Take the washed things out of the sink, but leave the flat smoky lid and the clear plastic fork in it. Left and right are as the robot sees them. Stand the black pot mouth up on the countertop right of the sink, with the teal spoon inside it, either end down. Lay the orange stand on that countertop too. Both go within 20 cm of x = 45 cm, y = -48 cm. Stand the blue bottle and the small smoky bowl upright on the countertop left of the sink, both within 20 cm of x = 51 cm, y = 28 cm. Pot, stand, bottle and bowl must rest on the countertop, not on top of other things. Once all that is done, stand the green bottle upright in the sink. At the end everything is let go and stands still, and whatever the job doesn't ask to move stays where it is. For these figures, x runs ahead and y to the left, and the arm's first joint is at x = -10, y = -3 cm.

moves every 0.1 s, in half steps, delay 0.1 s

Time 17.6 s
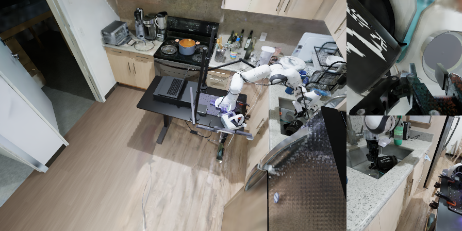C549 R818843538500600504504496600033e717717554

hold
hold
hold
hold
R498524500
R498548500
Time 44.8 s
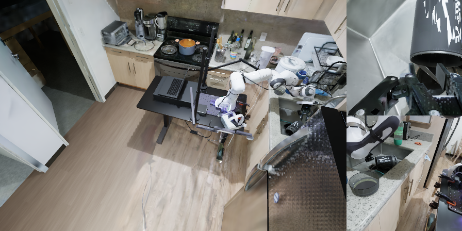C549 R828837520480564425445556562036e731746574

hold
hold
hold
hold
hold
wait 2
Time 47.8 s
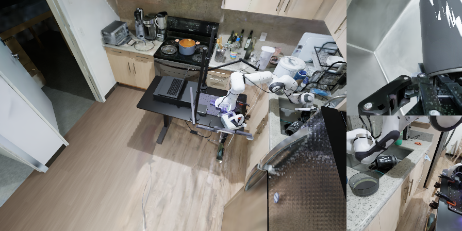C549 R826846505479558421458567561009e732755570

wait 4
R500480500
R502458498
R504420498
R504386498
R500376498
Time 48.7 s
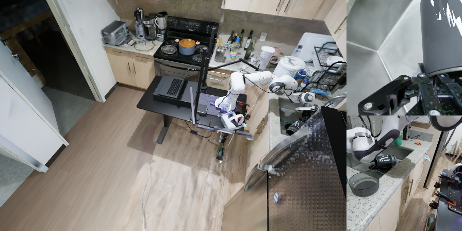C549 R828842504481558421459568561009e732754570

R490382501501500506491
R478416504501502510491
R469448505503502512491
R467472507503502512491
R467482509503502512491
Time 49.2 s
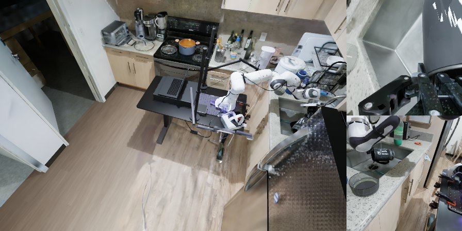C549 R831828503483559421460569560009e731746570

R469482509503502510491
R471478509503502510491
R475478508501502508491
R481484508501502506491
R488492505
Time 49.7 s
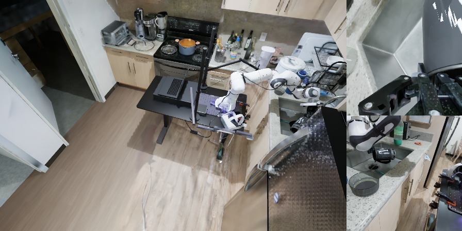C549 R829826504480558421458568560009e731744570

R494500503
R498506500
R500506498
R504504498
R506502499
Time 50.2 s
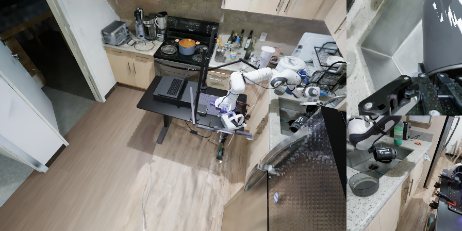C549 R827826505479558422457567561009e730741571

R506502497
R506502497
R506502497
R506502499
R506502499
R506502499
R494488501500500496491
R482474502503502494491
R455444506505504488491
R431416512507504485491
R398386517512506479491
R371366522514506477491
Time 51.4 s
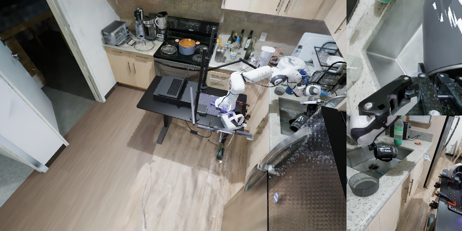C549 R824819504480560422462568562009e726732571

R349358524516508473491
R335360525519508472491
R326374510521510464491
R322386496524510458491
R322406468527512450491
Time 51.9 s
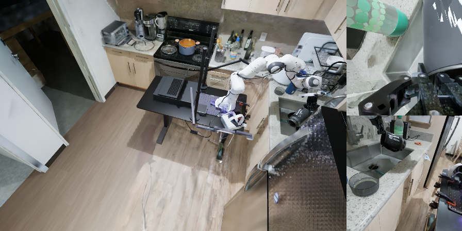C549 R805791503486568428480569569009e705700570

R326420448529514444491
R336442427532516439491
R347458414532516435491
R362476405532518433491
R375486400532518433491
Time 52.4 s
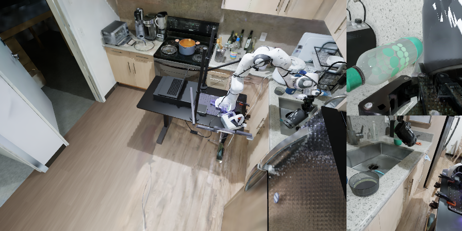C549 R776775481508581442516556581009e672682565

R389494397530518432491
R399494394528516432491
R418498406526514440491
R442498432516508455491
R462498450513506465491
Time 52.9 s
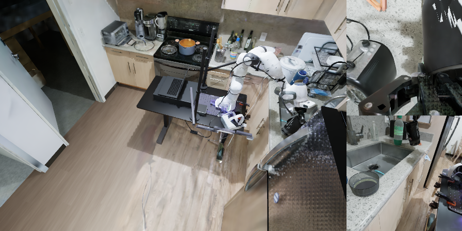C549 R756774458532583454544530585008e659680563

R476500460509504467491
R482510458509504471491
R484516458504504476491
R479524446504506478491
R487520449499504484491
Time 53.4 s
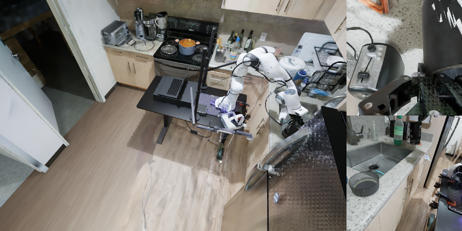C549 R749775448547579461553511584008e660681561

R490534451499504488491
R496546459501502490491
R501556470
R502560476
R503544484
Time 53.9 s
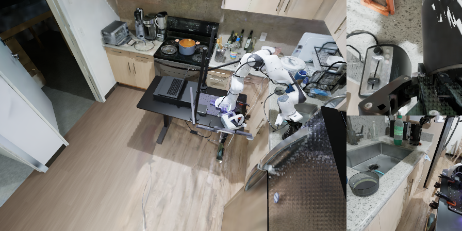C549 R745781441553574460556504583008e669682558

R507528491
R507514495
R506506499
R504504500
R502506500
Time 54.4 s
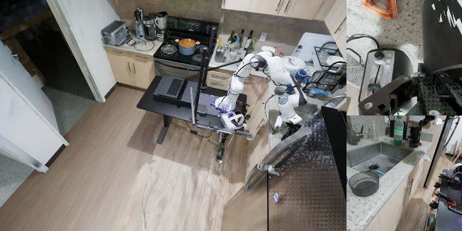C549 R746785440553575459556505583008e673684557

R500506500
R500504500
hold
hold
hold
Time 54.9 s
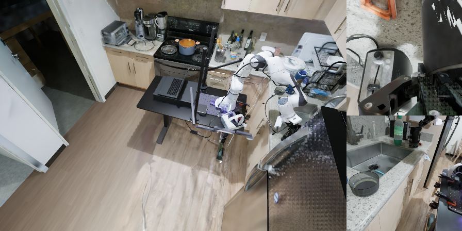C549 R746786440553575460556505583008e673684557

hold
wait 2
R498502500502500500521
R498502500502500500521
R498502500500500500521
R498504500500500500512
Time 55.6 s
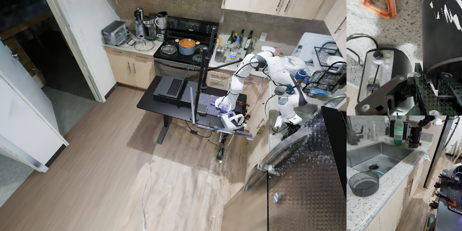C549 R746785440553575460556505583022e673684557

R498504502
R498504502
R498504502
hold
hold
hold
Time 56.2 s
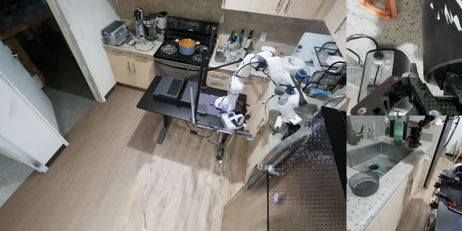C549 R746786440553575460556505583030e674684557

hold
hold
R487482511
R474464522
R455436536
R437410552
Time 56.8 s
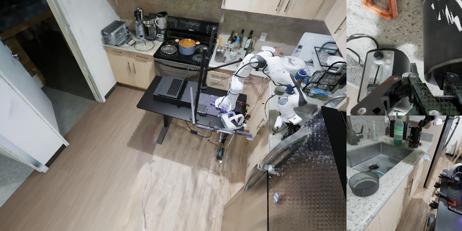C549 R745785440553575460555506583030e671684557

R449410578506502501500
R464428581506502499500
R481436601510500505500
R516464630514498517526
R546484657521496532526
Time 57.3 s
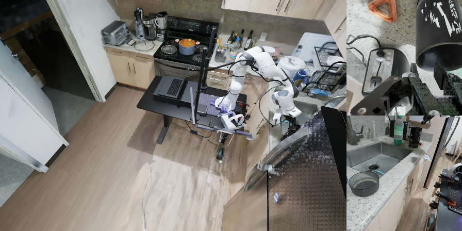C549 R739772451548580464554505584032e652679564

R565514669525496538524
R571538665524498540514
R569566649522500540505
R566582633520500540500
R566600612517500538500
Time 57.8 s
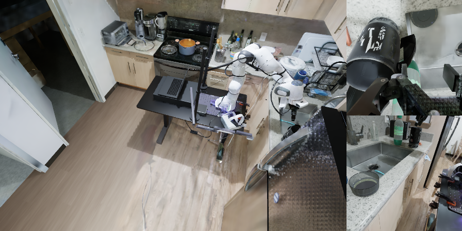C549 R752780484528594482548502588056e653679570

R571612601515500535500
R576622595513500533500
R578626593513500533500
R580628592511500531500
R580628590511498531500
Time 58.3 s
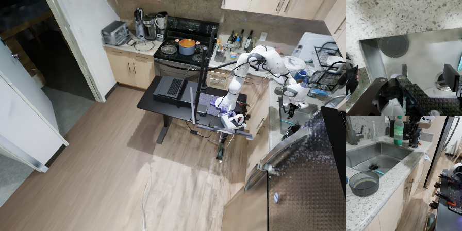C549 R763801504510599494545501589056e667681565

R580630588509498531500
R582630588509498529500
R584632588509500529500
R584632588509500529500
R584632588510500527500
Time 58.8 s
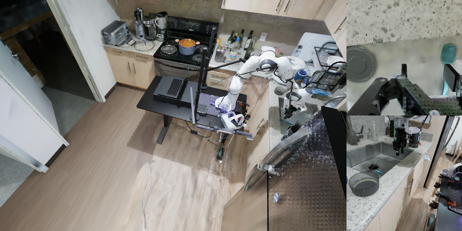C549 R775826524493600504542499591056e690691559

R586634588510500525500
R579618578508500523500
R572604567506502519500
R555564539501504512500
R539530518497504508500
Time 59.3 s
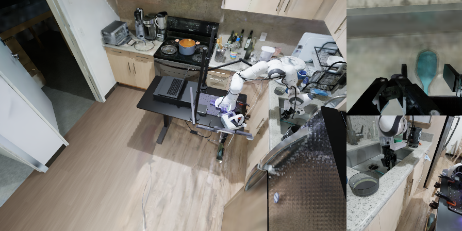C549 R786849540478597511539498592056e710708556

R526504502496504504500
R518488498496504502500
R512486499496504502500
R508488501496504502500
R506492501
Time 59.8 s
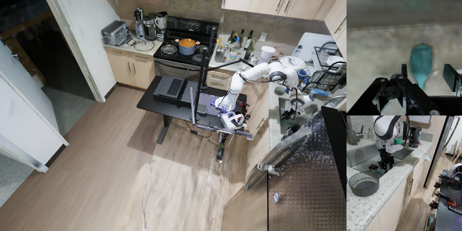C549 R789852541477597512540498592056e714713556

R502494502
R500498500
hold
R497500494
R497500494
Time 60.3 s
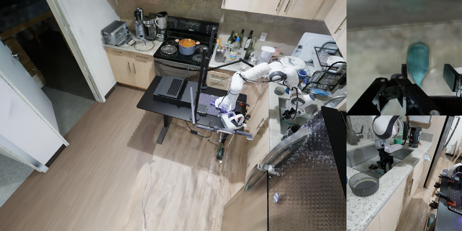C549 R790851542477597512541499591056e714713557

R497500494
R498500496
hold
hold
hold
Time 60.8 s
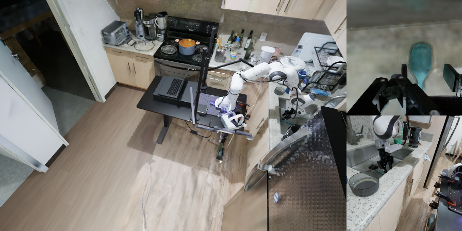C549 R790851541476597511541500591056e714713557

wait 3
R494518503500502500500
R489538507500504500500
R485560509
R487576511
R491574507
R495564506
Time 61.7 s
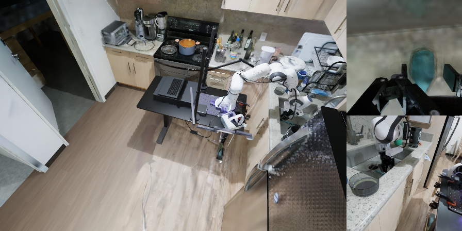C549 R787857543474596511542501591056e716715556

R502542502
R506524501
R508514501
R510510501
R508508501499502494460
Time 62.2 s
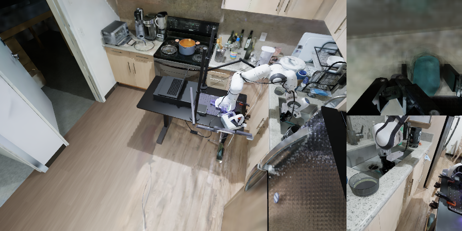C549 R786863543474596511542501591056e718718556

R506508501500502496460
R502508502500502498460
R498502502500502498460
R496504500500502500462
R496504500500502500462
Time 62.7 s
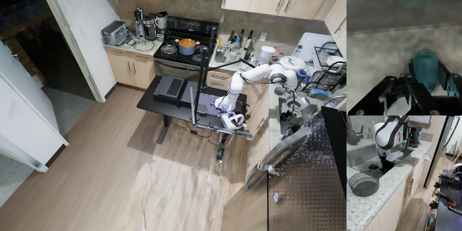C549 R787863543476597511542501591038e718718556

R496504500500502500462
R496504500
R496504500
R496504500
R496504500
R496486500
R496468500
R496452500
R496434502
R496440504
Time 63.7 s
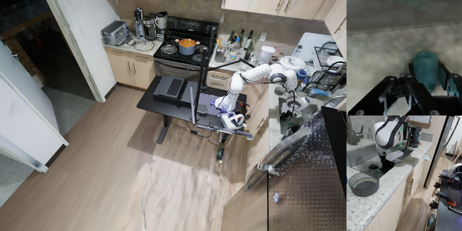C549 R788861543477597510543501590038e717717556

R491452505
R487466507
R485476509
R485480509
R489482507
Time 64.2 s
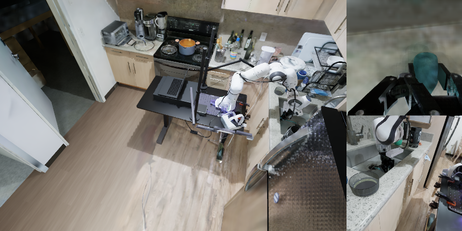C549 R788857543477597510543501590038e715714557

R495486506
R499490506
R500496504
R502502504
R502504504
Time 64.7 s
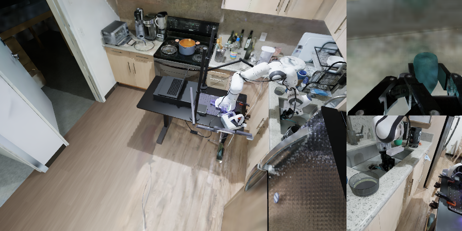C549 R787854543476597510543501590038e714712557

R502504502
R504502502
R504502500
R504502500
R504502500
R504502498
R504502498
R499486490498492502490
R494470479496486504490
R486434459491472511490
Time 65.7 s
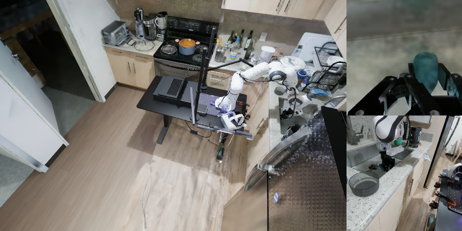C549 R786854544476596511543501590038e714712558

R475402440482460518490
R469368417476446524490
R464348406471438528490
R461338400469432529490
R459334398469430531490
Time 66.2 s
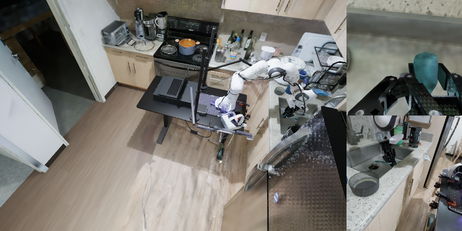C549 R782836533464593494516513598038e709706560

R457338396469430531490
R458340394469430531490
R456344388469432531490
R452348387469432531490
R446352383471432531490
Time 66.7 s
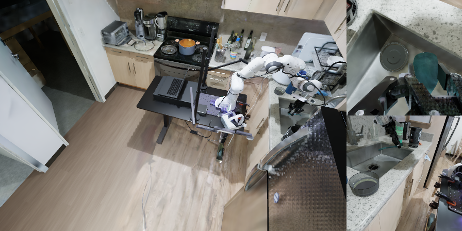C549 R775803512457579457466530589038e699695565

R444354382471432531490
R443358380471430531490
R441360380471430533490
R443368380471428531490
R447374381473426530490
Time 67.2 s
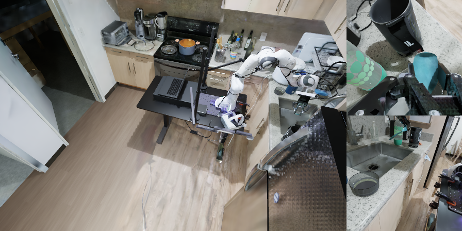C549 R767779491464562430431533565038e686687567

R449378381475424530490
R448380383477424532490
R450382383477424532490
R452386383477426532490
R460396386477428532490
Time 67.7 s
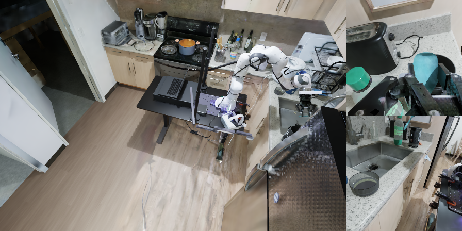C549 R758754465489543410406524523038e665680568

R468408387477432530490
R488436384479438528490
R509462382481442528490
R527510398482452524490
R542550409482460520490
